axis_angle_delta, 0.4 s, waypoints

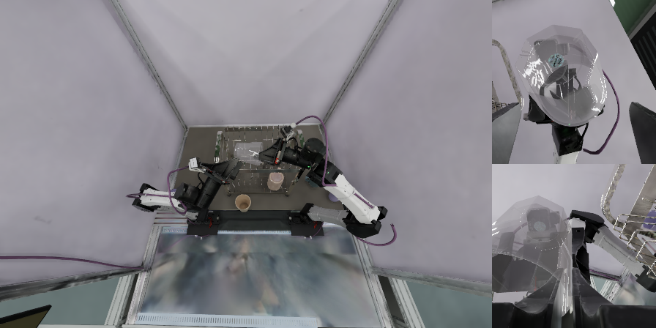R 147 -12 477, 34 94 3, 33 -9 -94, 8. L 106 65 501, 79 -49 36, -38 6 92, 92. Camera -165 14 960, 50 3 -87, 1 -100 -3

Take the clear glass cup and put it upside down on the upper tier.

right position: 0.1 -0.8 2.8; rotation: 0.73 -0.61 -0.30 6.7; gripper: 0.0
left position: -0.5 0.2 1.5; rotation: -0.69 -0.31 -0.65 3.2; gripper: 9.2
